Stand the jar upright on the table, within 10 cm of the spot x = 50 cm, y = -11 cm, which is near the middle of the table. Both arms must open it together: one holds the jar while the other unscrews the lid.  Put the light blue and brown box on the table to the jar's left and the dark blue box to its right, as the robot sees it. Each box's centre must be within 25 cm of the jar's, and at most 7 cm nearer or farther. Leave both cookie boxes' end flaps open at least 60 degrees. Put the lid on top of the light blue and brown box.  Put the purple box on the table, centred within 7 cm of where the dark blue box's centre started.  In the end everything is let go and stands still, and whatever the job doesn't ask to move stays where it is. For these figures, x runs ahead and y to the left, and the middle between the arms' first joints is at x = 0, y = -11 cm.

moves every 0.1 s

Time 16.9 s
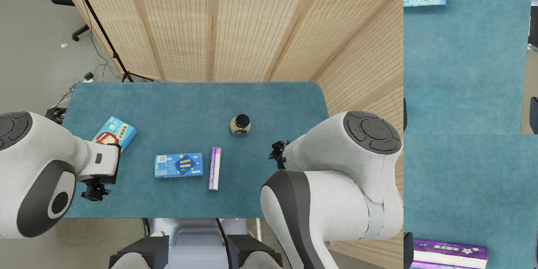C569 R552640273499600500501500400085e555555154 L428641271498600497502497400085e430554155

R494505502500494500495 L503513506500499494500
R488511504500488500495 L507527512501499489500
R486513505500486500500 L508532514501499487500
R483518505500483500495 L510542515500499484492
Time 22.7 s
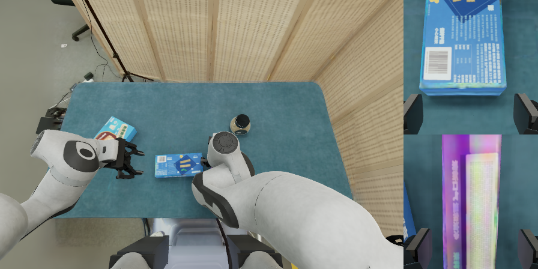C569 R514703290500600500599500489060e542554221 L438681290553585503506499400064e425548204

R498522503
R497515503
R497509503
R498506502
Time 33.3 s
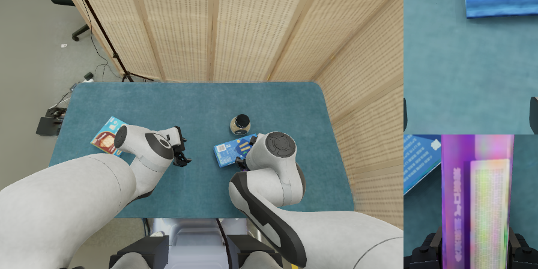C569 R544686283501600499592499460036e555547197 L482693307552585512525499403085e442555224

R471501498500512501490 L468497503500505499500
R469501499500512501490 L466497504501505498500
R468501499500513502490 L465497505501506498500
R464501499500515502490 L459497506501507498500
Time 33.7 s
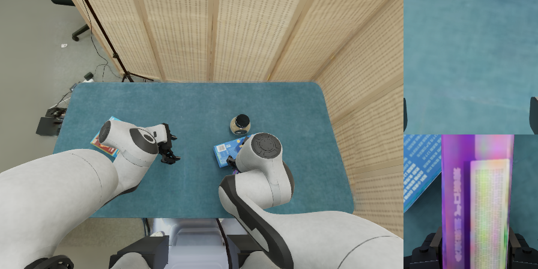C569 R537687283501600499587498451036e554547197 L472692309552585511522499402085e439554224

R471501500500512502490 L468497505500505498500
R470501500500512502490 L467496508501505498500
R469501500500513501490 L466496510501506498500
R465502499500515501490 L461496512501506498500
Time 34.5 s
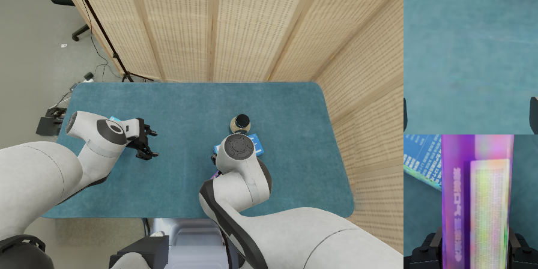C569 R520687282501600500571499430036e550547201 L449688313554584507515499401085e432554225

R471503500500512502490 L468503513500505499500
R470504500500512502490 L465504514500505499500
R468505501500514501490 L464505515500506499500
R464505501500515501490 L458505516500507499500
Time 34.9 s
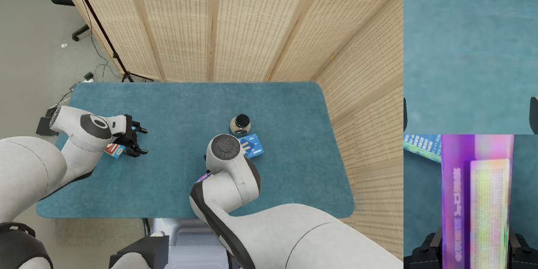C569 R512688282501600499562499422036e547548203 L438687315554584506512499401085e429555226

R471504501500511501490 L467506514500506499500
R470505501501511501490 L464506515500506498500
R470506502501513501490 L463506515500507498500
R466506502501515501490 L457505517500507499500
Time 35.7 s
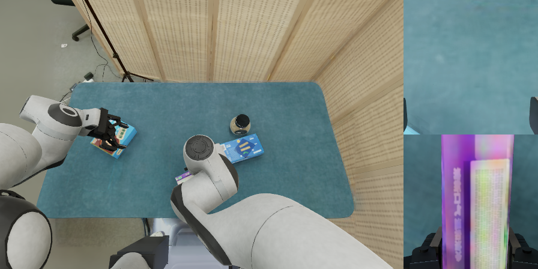C569 R495690282500600499541499409036e542550210 L416685320555583502506499400085e423559233

R473505503501511500490 L465506515500506499500
R471506503501511500490 L463506515500506499500
R471506503501512500490 L461506516500507499500
R467507503501514500490 L456505517500508499500
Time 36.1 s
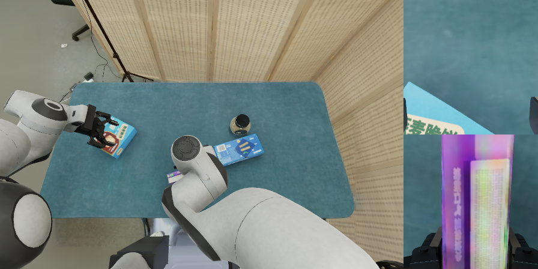C569 R487691282500600499529499404036e540551213 L405684323556583501503499400085e420562237

R474506502501511500490 L465506515500507499500
R472506502501511500490 L463507515500507499500
R471506503501512500490 L462507516500507499500
R467506503501514500490 L456506518500508499500
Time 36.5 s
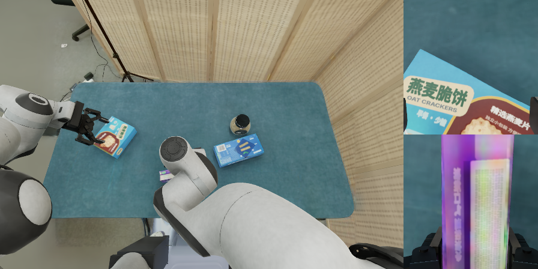C569 R479693283500600500517500401036e537553217 L394683325556583499499499400085e415566241

R474505503500510500490 L465507515500507499500
R483504502500506500490 L463507516500507499500
R492502502500503499490 L461507516500507499500
R498501501 L459506517500508499500
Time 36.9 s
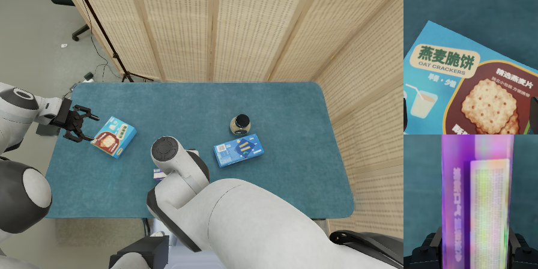C569 R474694283499600499510500401036e534555219 L384682328556582497496499400085e411571245

L465507515500507499500
L469508515500507499500
L474509514500507499500
L477509514500507499500
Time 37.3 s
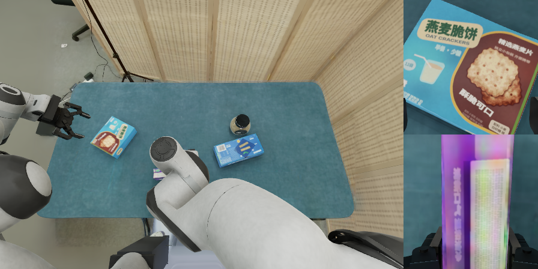C569 R474694283500600500510500400036e534555219 L374681330557582496494499400085e406576248

L479508513500506499500
L482508511500506499500
L486508510500506499500
L488508509500506499500
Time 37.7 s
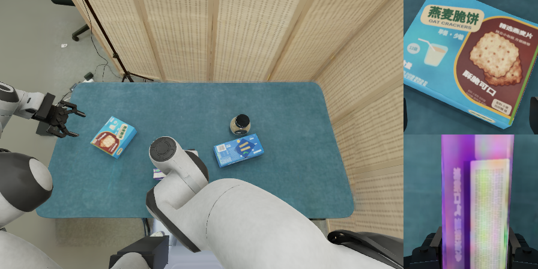C569 R474694283500600500510500400036e534555219 L369681331557582495493499400085e403580250

L490509509501506499500
L490509509501505499500
L491508509501505499500
L494508508501505499500
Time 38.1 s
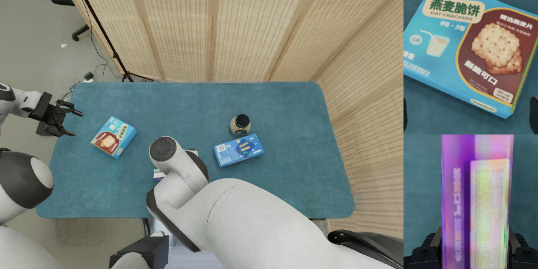C569 R474694283500600500510500400036e534555219 L366680332556582494492499400085e401582251

L496508507501505499500
L499509506500505499500
L500509506500505499500
L501509505500505499500
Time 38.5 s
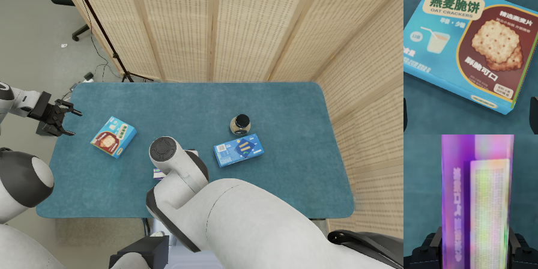C569 R474694283500600500510500400036e534555219 L365681333556582494491499400085e400583252

L501508505501504498500
L501508505501504499500
L500506504
L500502503
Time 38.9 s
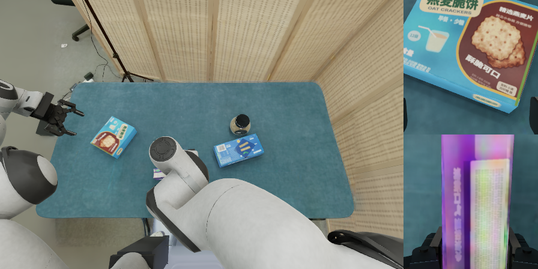C569 R474694283500600500510500400036e534555219 L365683333557582492487499401085e400585253

L500499502
L500497501
L501497500
L501498500
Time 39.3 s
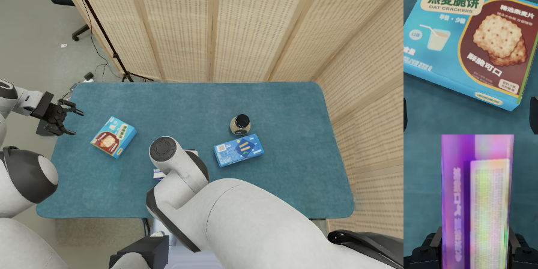C569 R474694283500600500510500400036e534555219 L365683334557582492486499401085e399586253

L502499500
L502499500
L502499500
L502499499
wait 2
R500511502 L498513496500499499471
R500522504 L494527492500498499471
R500532505 L490539490500498500475
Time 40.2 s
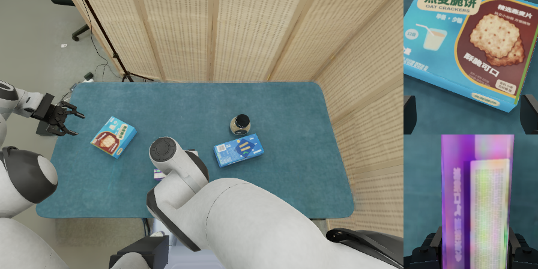C569 R474696283501600499511499401036e533555220 L365685333557581491487499401068e399587254

R498532506 L488550490501498500460
R497529506 L487554491501499501464
R495522506 L489552493501499501473
R494519506 L492543496501499501482
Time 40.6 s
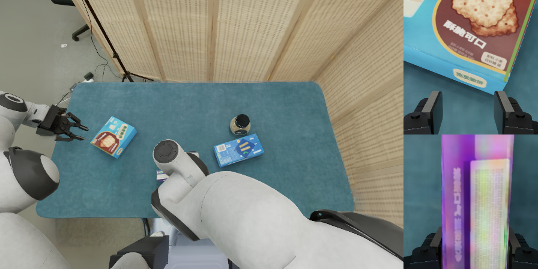C569 R475702283502600499511498401036e531558225 L362697329558581492488498401037e396591255

R494517506 L496535498502500502491
R495516506 L499528499
R496516506 L502525499
R496513506 L503521499
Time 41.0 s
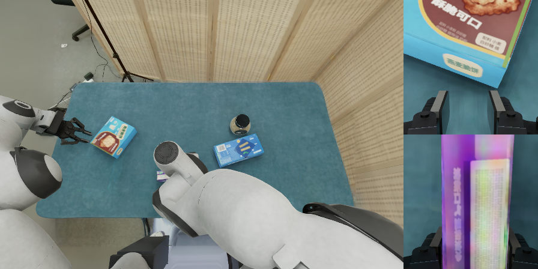C569 R475706283501600499511498401036e530559227 L362706327558581492488499401028e395594256

R496511506 L504518499
R495508506 L504514498
R495507505 L505511498
R495507505502501502540 L505509498
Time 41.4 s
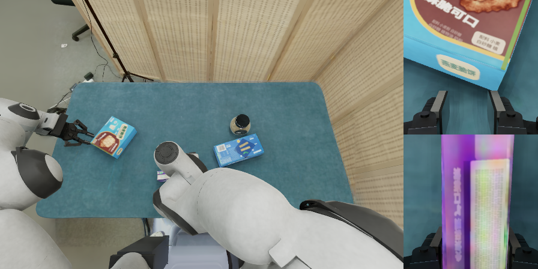C569 R475707283501600499511499401036e529560228 L364709326559581492488499401028e396595256

R496507505502501502540 L506506498
R497507504501501501540 L505504495
R498506503500501501533 L504502492
R499491502500501501524 L504501489
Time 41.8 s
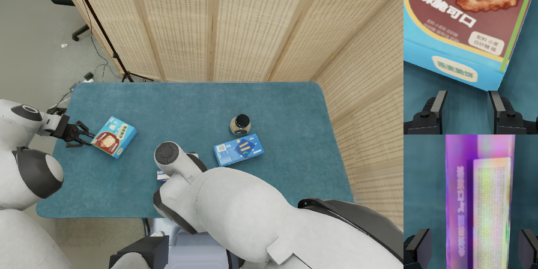C569 R474707284500600500510500401065e529560228 L365710325559581492488499401028e396594256

R499477502500501501516 L504500487
R505463505499503499508 L504501485
R511453507498506496500 L504501484
R513459504498506496500 L503501487
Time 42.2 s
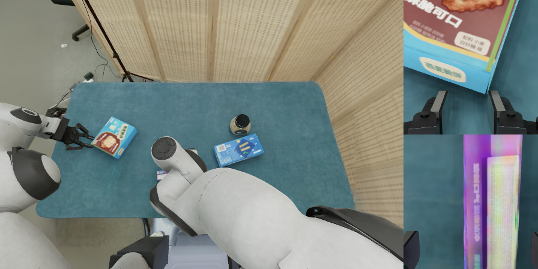C569 R474700287502600501508500400077e531558225 L365711322559580493488499401028e396592255

R522467511496511494500 L503500485
R530478516495516492500 L503500483
R538485523493520489500 L502500482
R540488528493521488500 L501499482500500503500
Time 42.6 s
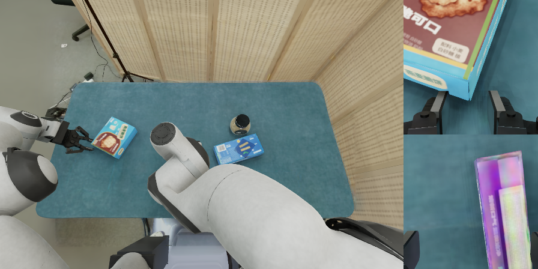C569 R482692292510599497493497400077e533556223 L366711318559580493488500401028e397589254

R529492521494515491500 L500499486500500503500
R527494522494515491500 L500499485500500503500
R528496523493517489500 L500500484500500503500
R522498517494513491500 L500500486500501503500
